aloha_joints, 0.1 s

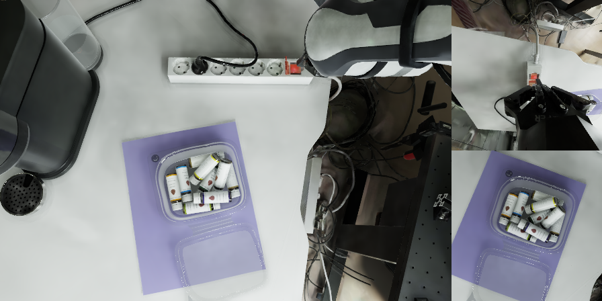R joints -23 26 -9 -127 40 156 -85, 485 -310 84, 23 7 -97, -27 96 1, 0. Camera 537 54 798, 6 -19 -98, -95 -31 0
[-0.409, 0.447, -0.163, -2.217, 0.700, 2.728, -1.478, 0.00]

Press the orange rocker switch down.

[-0.424, 0.453, -0.147, -2.205, 0.724, 2.732, -1.504, 0.00]
